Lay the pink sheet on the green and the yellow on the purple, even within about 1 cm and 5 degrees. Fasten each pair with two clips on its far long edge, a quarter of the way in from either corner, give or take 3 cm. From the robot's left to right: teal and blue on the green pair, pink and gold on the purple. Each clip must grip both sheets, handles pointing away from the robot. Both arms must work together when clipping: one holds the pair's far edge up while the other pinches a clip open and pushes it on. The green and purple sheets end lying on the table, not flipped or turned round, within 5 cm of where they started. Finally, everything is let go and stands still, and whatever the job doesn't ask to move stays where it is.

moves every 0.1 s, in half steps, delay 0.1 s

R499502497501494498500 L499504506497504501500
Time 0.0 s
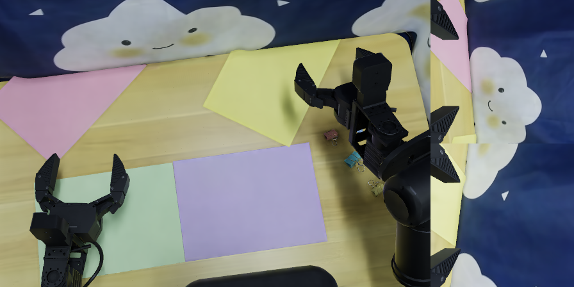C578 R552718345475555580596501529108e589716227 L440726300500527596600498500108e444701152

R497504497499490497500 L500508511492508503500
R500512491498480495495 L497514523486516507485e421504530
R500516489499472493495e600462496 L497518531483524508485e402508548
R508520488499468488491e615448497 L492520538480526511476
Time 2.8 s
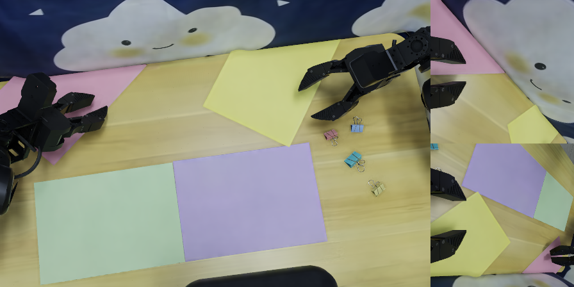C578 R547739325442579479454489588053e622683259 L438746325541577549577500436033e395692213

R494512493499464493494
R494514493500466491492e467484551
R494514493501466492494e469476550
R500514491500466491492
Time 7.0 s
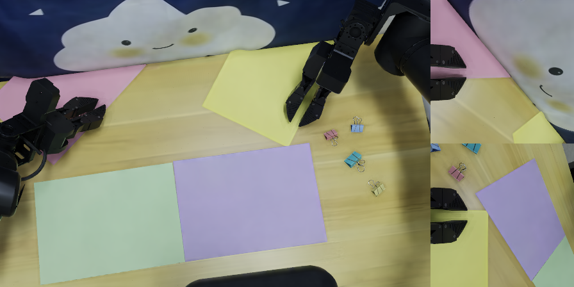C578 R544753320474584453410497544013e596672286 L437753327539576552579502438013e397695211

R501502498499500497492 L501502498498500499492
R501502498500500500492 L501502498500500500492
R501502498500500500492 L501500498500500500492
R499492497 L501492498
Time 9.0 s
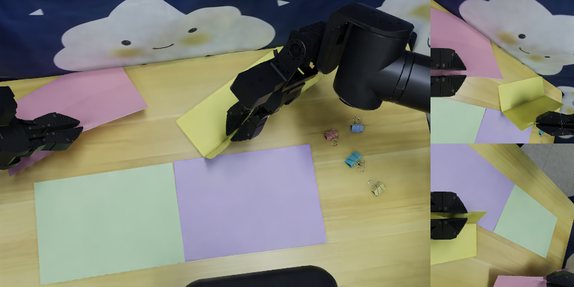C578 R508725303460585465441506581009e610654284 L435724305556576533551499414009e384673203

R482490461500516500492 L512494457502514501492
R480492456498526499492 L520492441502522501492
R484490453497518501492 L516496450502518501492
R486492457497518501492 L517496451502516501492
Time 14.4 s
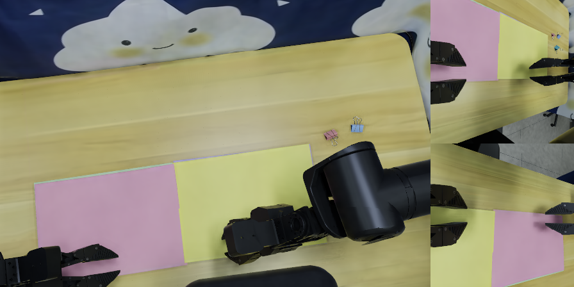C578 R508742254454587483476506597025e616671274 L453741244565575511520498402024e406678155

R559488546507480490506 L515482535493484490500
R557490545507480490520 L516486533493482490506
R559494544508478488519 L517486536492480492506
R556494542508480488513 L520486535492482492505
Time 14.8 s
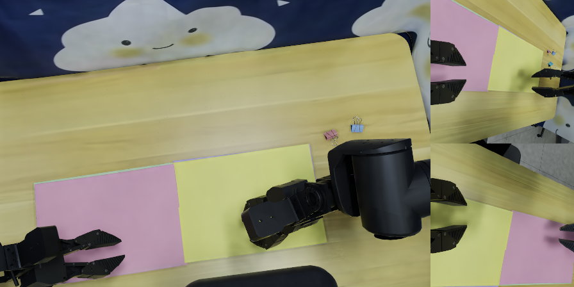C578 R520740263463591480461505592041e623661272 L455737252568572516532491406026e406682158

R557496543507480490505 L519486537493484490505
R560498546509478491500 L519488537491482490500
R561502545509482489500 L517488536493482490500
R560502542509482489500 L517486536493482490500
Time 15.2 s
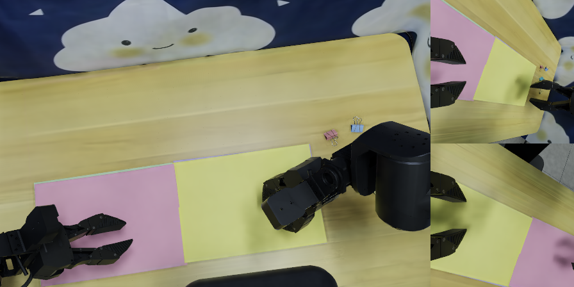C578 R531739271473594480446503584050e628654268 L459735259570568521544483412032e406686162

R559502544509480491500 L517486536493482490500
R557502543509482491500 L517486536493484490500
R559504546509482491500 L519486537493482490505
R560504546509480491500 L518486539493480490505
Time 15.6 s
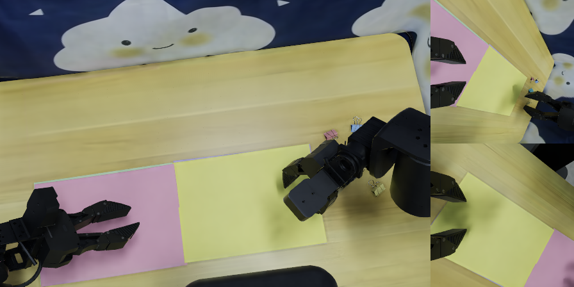C578 R542739279483597483433502574050e633650263 L462733266571565527554474420033e407692167

R559506544510482491500 L518486534493482490500
R557508543510482491500 L517486536493482490500
R559508544510480491500 L519484537493482490500
R557508543510482491500 L519484537493484490500
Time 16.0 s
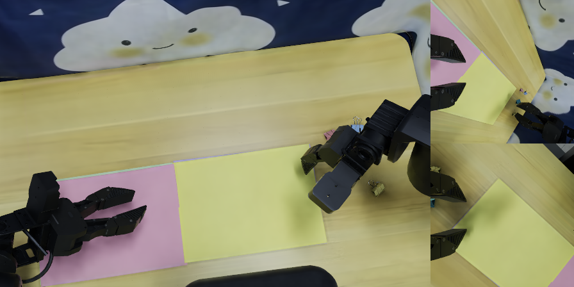C578 R554740288491599488422501563050e636649258 L465731273571562534563466430037e411700173

R560510542512482492500 L519484537493482490505
R561510545511480494500 L520484539493480490505
R556510540510484493500 L519484537493484490500
R546508534509488495500 L521482542492480488500
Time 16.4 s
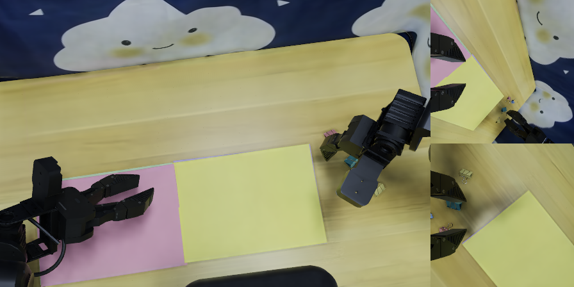C578 R565742296497600496413500550050e638648254 L468728281569560540570458442041e418709181

R539506526506488496500 L521480551490474487500e521526555
R523504517503454497500 L526476551490474487505e494508548
R508502508503428499500 L509482554488470488505e484500541
R502498510502442501500 L508482547490474489500e497506536
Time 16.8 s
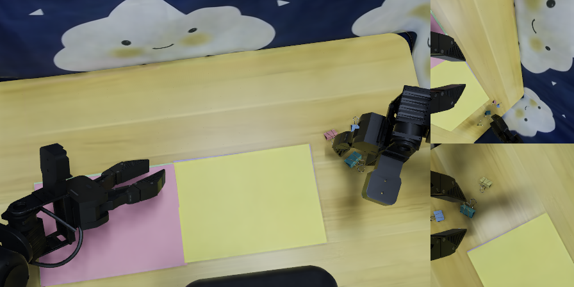C578 R571743299500600499403500525050e638648254 L473726288568557546573450454044e423714190

R502498510500450500500 L505482544490476489500e506508531
R500498509502452501500e483512528 L504488535493482490500
R499498508502458501500e485512524 L507496523494490493500
R499502502500466500500 L511494516495492496500e474486495
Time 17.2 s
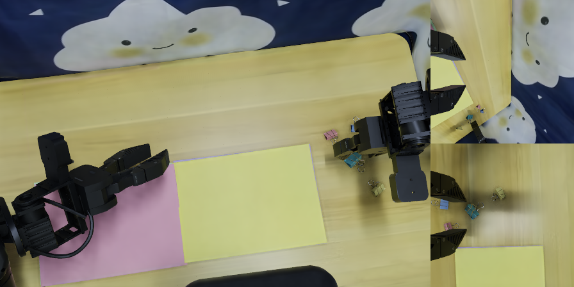C578 R572743300500600500401500486050e635649260 L474723296564556552576443468046e423715194

R499500502500470500500 L508494517497492497500e462480487
R498498504500482500500 L505504502
R499498506500464500500 L507502503497498497500
R500498504500436500500 L507498510495494496500e473484492
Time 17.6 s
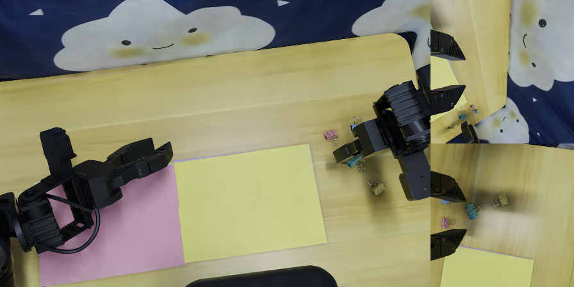C578 R572743300500600499407500464050e632649264 L476722299563556554576441473046e419712194

R497496507502432501500 L506496511495494496500e468480492
R494496508502464501500 L504504500
R496496505500494500500 L505502498
L501502498
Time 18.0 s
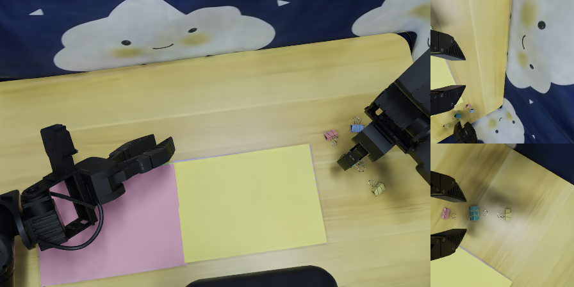C578 R572743300500600500424500435050e628649270 L476721300563555555575438476046e416710193

hold
hold
hold
R502512501500498500500
R505522504500496500500
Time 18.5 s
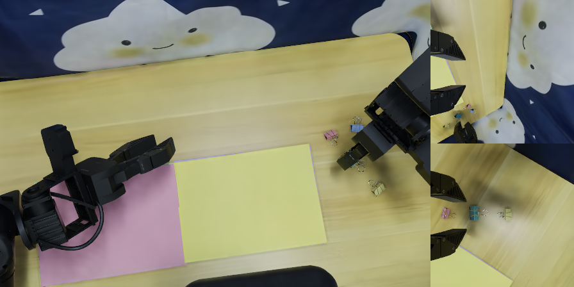C578 R572743301500600500424500435050e627650270 L477722300563555555575438476046e415710193

R504536502500494500500
R503548503 Le485490494
R501548498 Le484488493
R499540497
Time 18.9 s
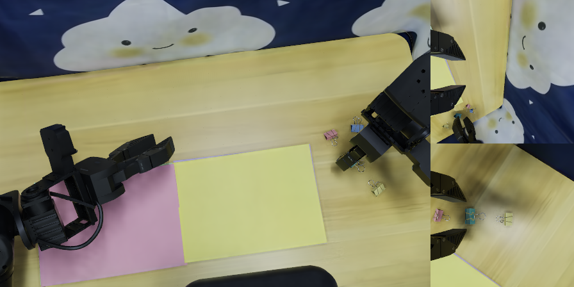C578 R573751302500600500426500433050e626652271 L476722300563555555575438477046e414710193

R499526497
R498514499
R498506499500498500472e498492505
R498502499500498500472e498492504
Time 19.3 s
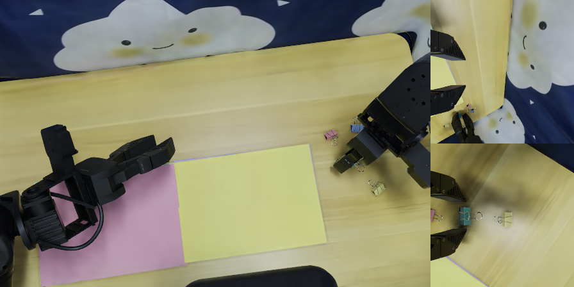C578 R573756301500600500426500433047e626654271 L476722300563555555575438476046e414709193

R500498500500500500479
R498498499500500500492
R500498500500500500493
R499500502500500500493
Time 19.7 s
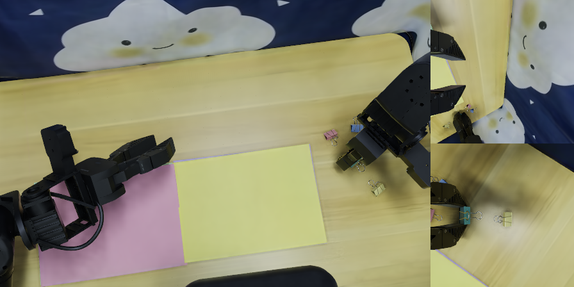C578 R573756301500600500426500432029e626653271 L477722300563555555575438476046e413709193

hold
R500478500
R500454500
R500444504
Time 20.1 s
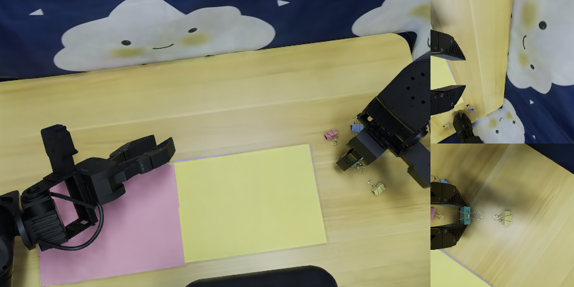C578 R572752301501600499426500432029e626652271 L477722300563555555575438476046e413709193

R500444504
R500466504502546501490
R503488503502592501490
R513504495499606497490 Le491494496
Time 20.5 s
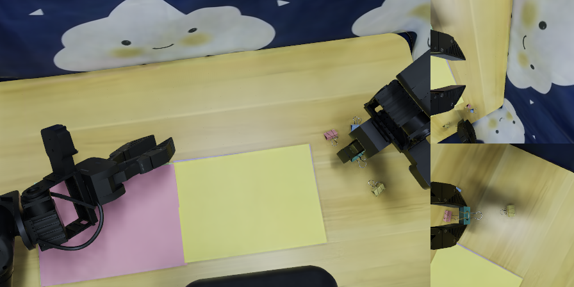C578 R571744302499600501413500451029e629649268 L477722300563555555575438476046e413709193

R508504492498606499490 Le491494496
R504504486497604501490
R506504487497604501490
R501504487497596501490
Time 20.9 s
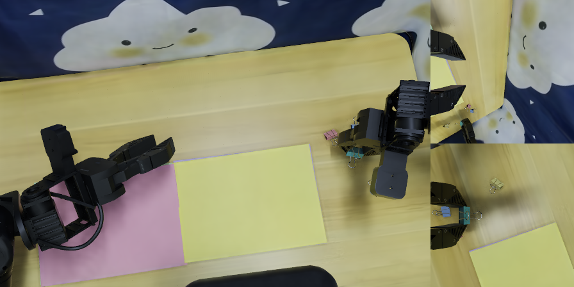C578 R572744303500600501404500529029e637649256 L476722300563555555575438476046e412708192

R502504486498560499490
R499502487498558499490
R500502491497548501490
R481498489496522505490
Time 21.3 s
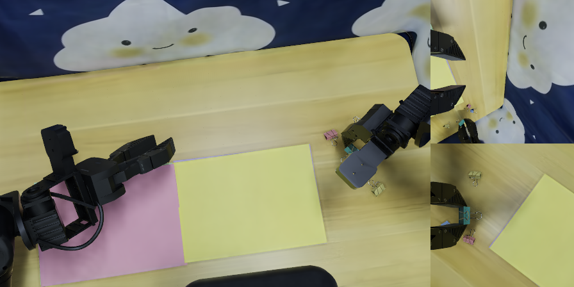C578 R572744302500600501431500573029e639649252 L477722300563555555575438476046e412708192

R468494494495512507490
R445486500493516510490
R430482500492520512490
R436482502495516511490
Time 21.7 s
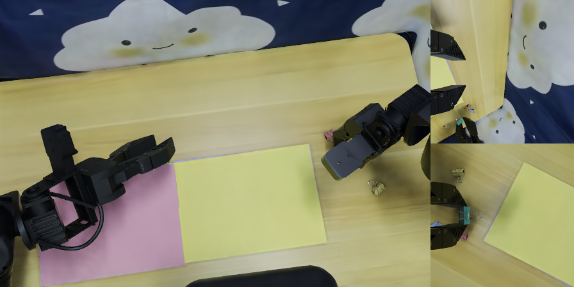C578 R565743301495600496443500582029e637650256 L476722300563555555575438476046e412708192

R436482500495516511490
R431482502492520512490e477520531
R432482500494518513490e478522530
R432486496494520515490
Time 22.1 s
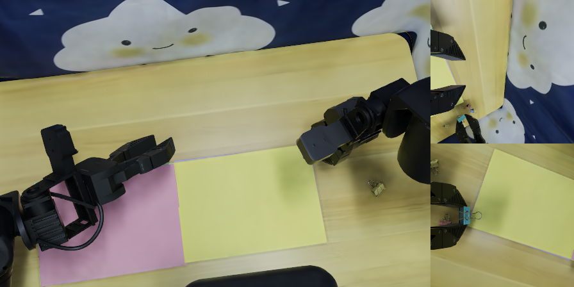C578 R552739302486599493455500589029e632652263 L476722300563555555575438476046e412708192

R430484495494520515490
R433482499496518514490
R433484499496518514490
R428484499495520515490
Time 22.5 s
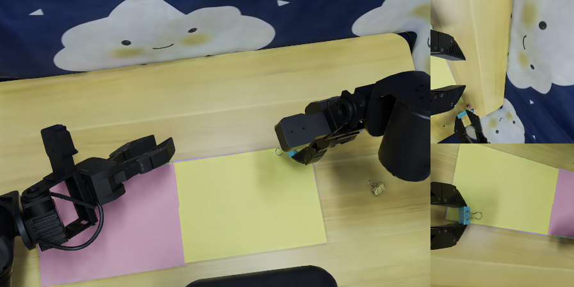C578 R538736302474596492470499595029e628655269 L476722300563555555575438476046e412708192

R433486499495518515490
R435492499496520514490
R430496500497522516490
R435496498498518514490
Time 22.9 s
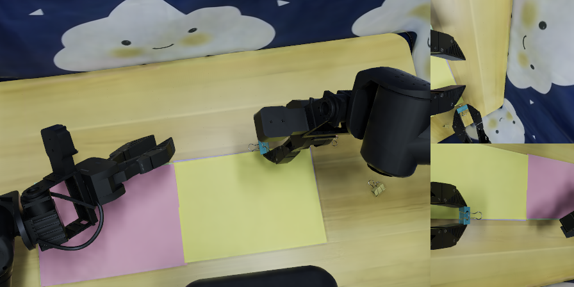C578 R524734302463593495484499599029e622661273 L476722300563555555575438476046e412708192

R437500498496520514490
R428500499497522516490
R435500498497520516490
R436500496498520514490 L499500502
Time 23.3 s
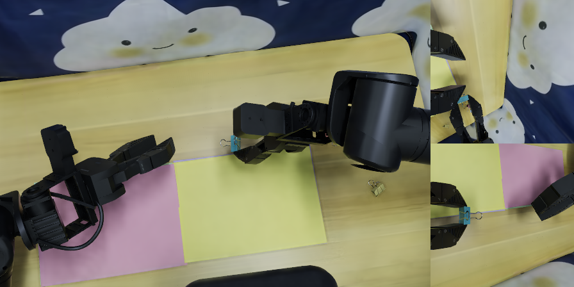C578 R509733302452588502501499600029e614672275 L476722300563555555575438476046e412708192

R431500498500522515490 L499502502
R433500494497518516490
R443502495498516514490 L499502502500498500500
R452502499500516511490
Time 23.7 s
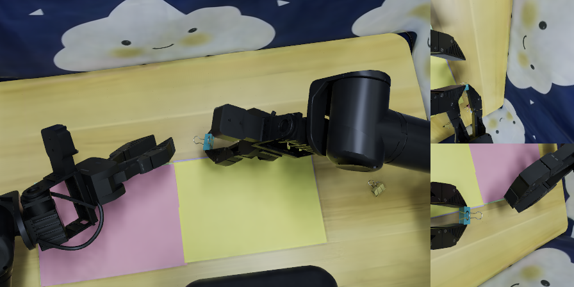C578 R497733303445583509514498599029e607681275 L476722300563555555575438476046e412708192

R459502493498512510490
R467502496499510508490e487510501
R473502497499508506490e494500504
R485504500
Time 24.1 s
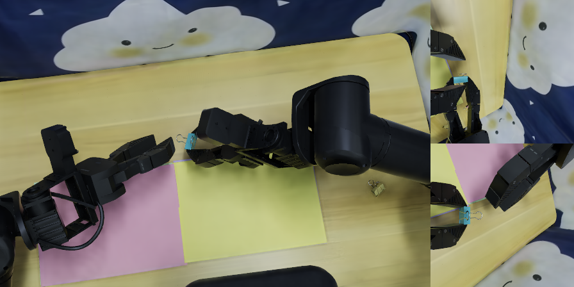C578 R489733302441579515523499597029e602687273 L476722300562555555575438477046e412708192

R487502499499504502490
R485500500500506504490
R484502497500506504490
R486502498498506504490e497498503
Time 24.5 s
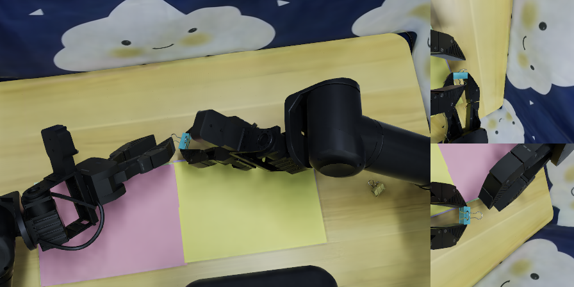C578 R487733302440578517526499596029e601688273 L476722300562555555575438477046e413708192

R484500497498504504490e498496505
R492502503
hold
hold
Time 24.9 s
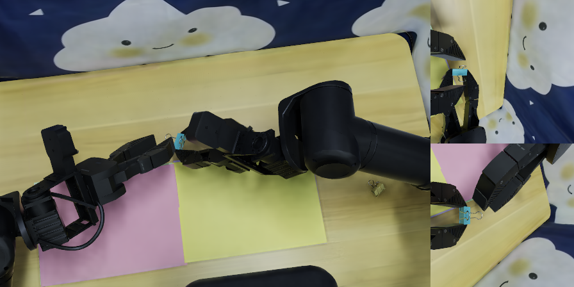C578 R484733302439577518529500596029e600688274 L476722300562555555575438477046e413708192

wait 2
L508506506
L517512512
L528516517
L532520521
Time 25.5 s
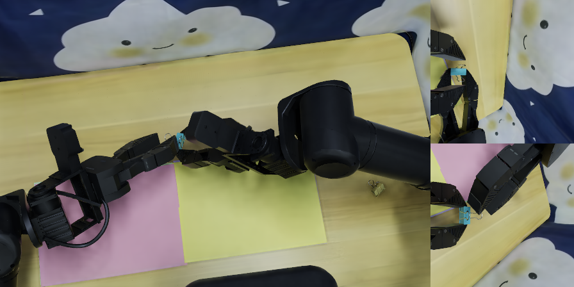C578 R484733302439577519529500596029e599689274 L479724302562556555576439477046e414709193

L526516516
L517510510
L507504505500500500480
L504500502500500500480
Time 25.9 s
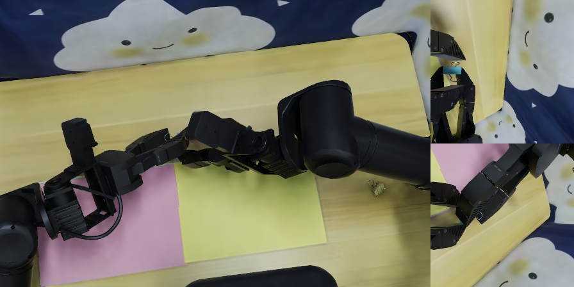C578 R484733302439577518529500596029e599689274 L483727305562556555576439477044e417712196

L500498500500500500485
L503498499500500500493
L503498499501500498493
L503498499501500498493
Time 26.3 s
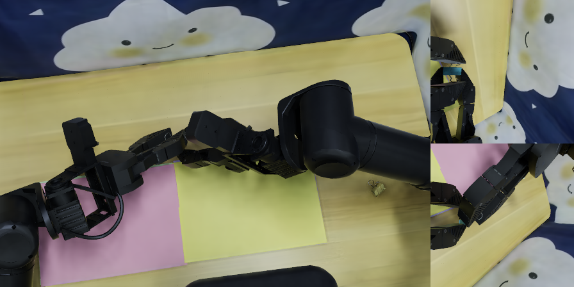C578 R484733302439577519529500596029e599689274 L482727305561556556576439478033e417712196

R501500498500500500515 L503498499
R501500498500500500515
R501502498500500500511 L503500499500500500494
Re510490502
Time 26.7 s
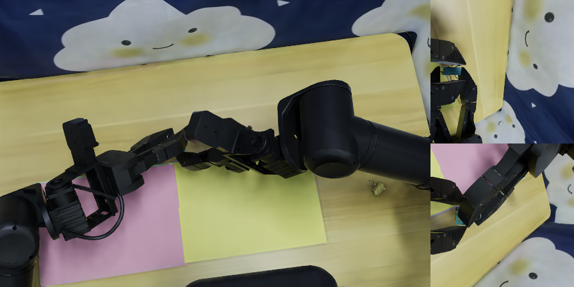C578 R484733302439577519529500596040e600688274 L483727305562556556576439477028e417712196

R503502499e510490502 L492494503500500500495
R507504503 L485490504500500500495
R508506501 L466482507499502502482
R510506498 L456474505499502502484
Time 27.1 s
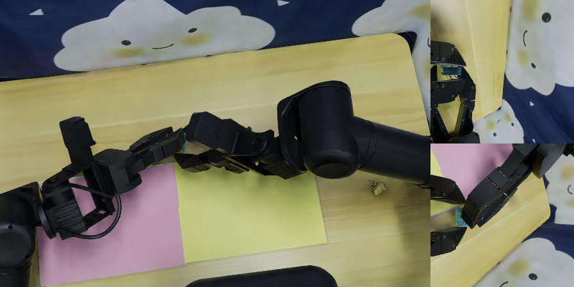C578 R484734302439577519529500596042e600687274 L482725305563555555575438477022e416711197

R502508495499498502500 L439474499503506503487
R494508493499496502500 L432482485503514503489
R493510490 L440488487502510505489
R478510490499492502500 L439492484502510505489e445450486
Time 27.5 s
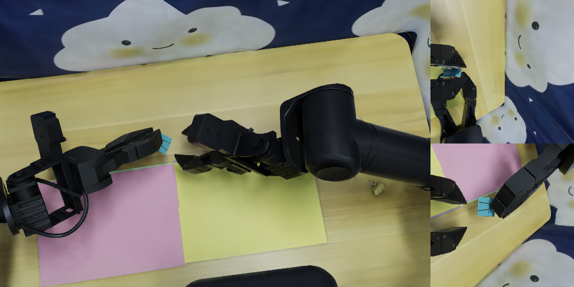C578 R484735301438576518527500596042e601688274 L471720303566555551573439471018e407705198

R462512487501486503500 L438492472503516503490e438438481
R458514486501484503500 L424496473501516507490
R472508490499490502500 L453498482500510504490
R469510491499490502495 L453496483500510504490
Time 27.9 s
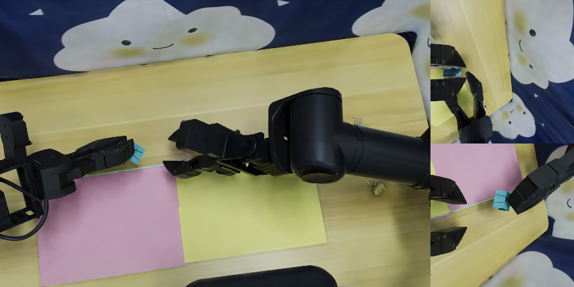C578 R477737299435575512519500598042e597688275 L460718298570555545571441461018e397694195

R452512485501484503495 L445494471501516503490e457436479
R443514481501480503500 L429490473502516505490e452424474
R465510489501488503500 L454502480500510504490
R466510492501488503500 L455498482501510503490
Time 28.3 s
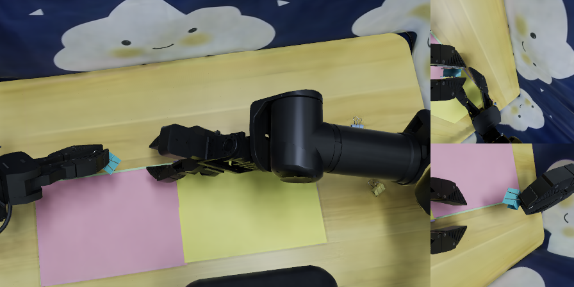C578 R468739296432574505508501600038e592688278 L449716293574556537567443453018e390684192

R454514486499482502500 L444494473501516503490
R444516484501480503500 L431492474502516505490
R466510492501488503500e473502506 L457498483501508503490
R474510490499490502495 L463498486501506503490
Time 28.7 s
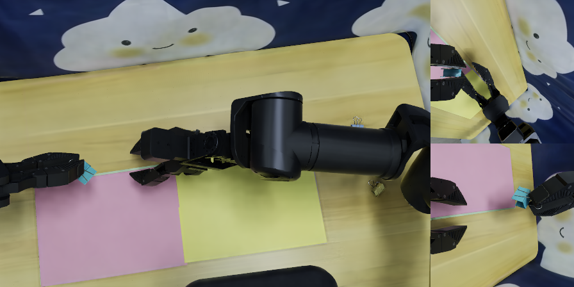C578 R459741293431572497497500600038e585687280 L439714288577557530562444445018e387677190

R469510491499490502495 L459494480501512503490
R467512490500490500500 L457494483502510505490
R475508493502492501500 L466498487501508503490
R480506496501492503500 L474498490
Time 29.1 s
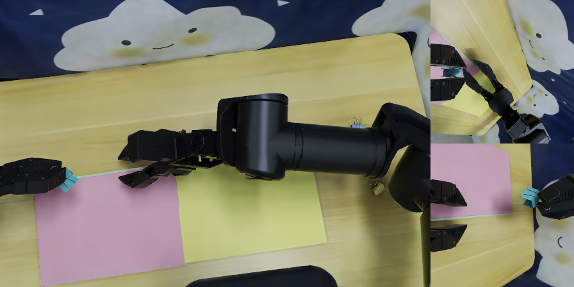C578 R453743291430571492490501599034e581688281 L432713284578557525559446440018e386673188

R488506497500494500500 L479500493501504503490
R491506500 L483500495
R490504498502496501500 L485498495499504502490
R490506498 L485498495
